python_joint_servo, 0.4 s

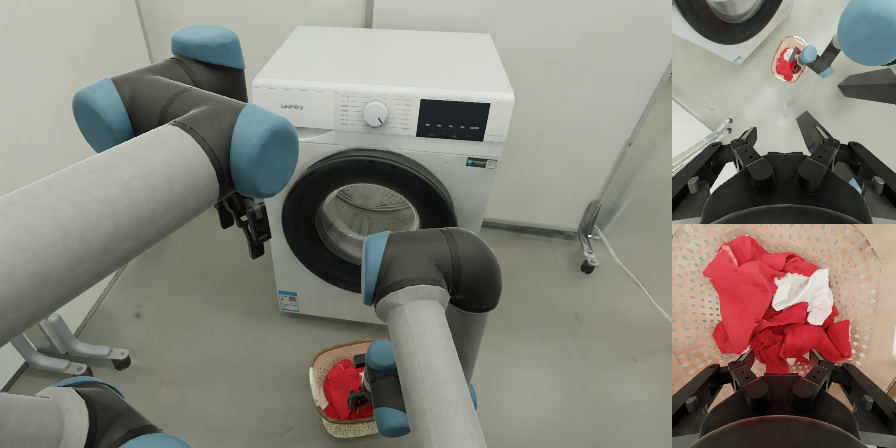R joints -164 -10 105 -191 -90 -5, 445 11 101, 8 2 -100, 35 -94 1, 85. L joints -204 -116 117 -90 -90 17, 331 248 788, -1 1 -100, -66 -75 0, 85. Camera -126 26 1218, 76 12 -64, 15 -99 0
right.servo_j([-2.869, -0.167, 1.840, -3.332, -1.569, -0.085])
right.gripper.move(0.085)
left.servo_j([-3.569, -2.026, 2.038, -1.571, -1.568, 0.290])
left.gripper.move(0.085)

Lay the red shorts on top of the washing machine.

right.servo_j([-2.867, -0.129, 1.806, -3.337, -1.569, -0.082])
